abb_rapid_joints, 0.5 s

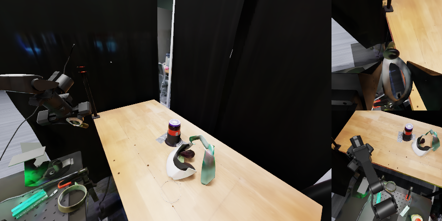R joints 50 89 70 -43 -8 -28, 224 305 179, 19 45 -87, 97 -19 12, 47. Camera 332 -320 501, 48 74 -47, 85 -53 3
MoveAbsJ [50.1,88.7,70.3,-43.4,-8.1,-28.4], vmax, fine, tool0;
g_MoveTo 47.3;

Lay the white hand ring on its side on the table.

MoveAbsJ [41.3,106.6,75.8,-17.1,-5.8,-18.7], vmax, fine, tool0;
g_MoveTo 39.9;
